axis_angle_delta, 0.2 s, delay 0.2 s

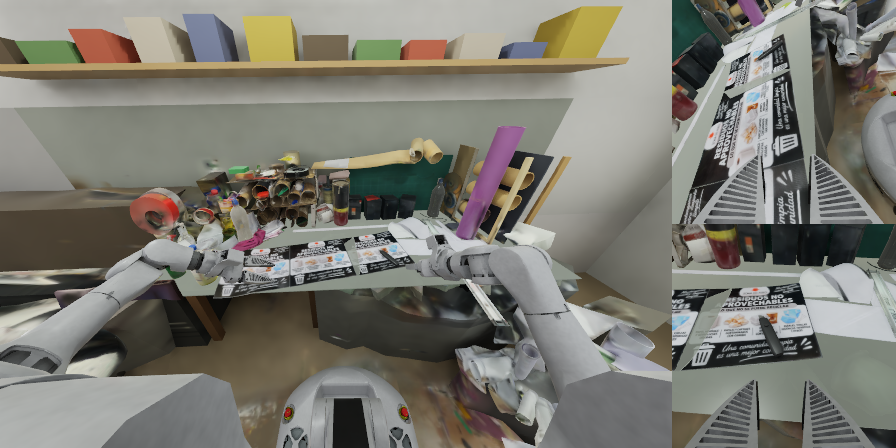R 440 -282 116, 71 8 -70, 12 -99 1, 51. L 413 291 115, 41 -66 -63, -88 -12 -45, 52. Base. Camera -122 25 651, 86 1 -51, 0 -100 -2

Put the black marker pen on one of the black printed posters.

right position: 0.0 0.0 0.0; gripper: 5.2
left position: 0.0 0.0 0.0; gripper: 5.2
base: 1.9 0.4 0.1
